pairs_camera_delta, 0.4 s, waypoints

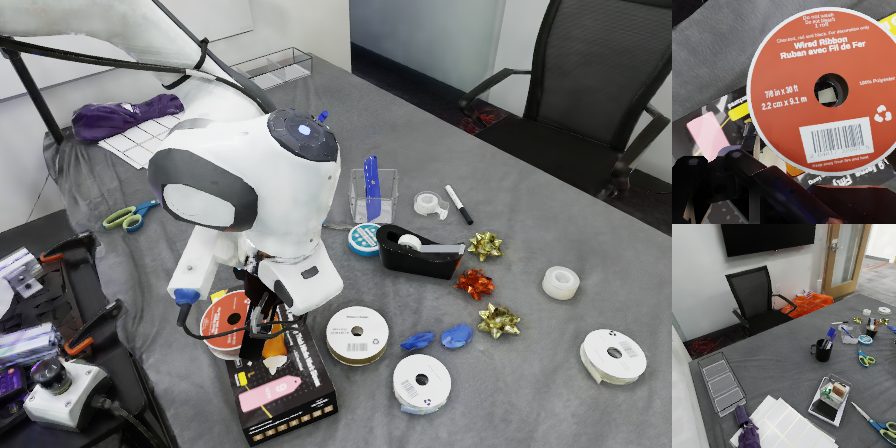R -112 151 642, -24 68 69, 11 -69 71, 87. Camera 629, -6 -74 -67

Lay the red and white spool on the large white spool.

position x=-7 y=-14 z=-12 rotation rx=+1.0 ry=-0.9 rz=+0.1 grip=-11
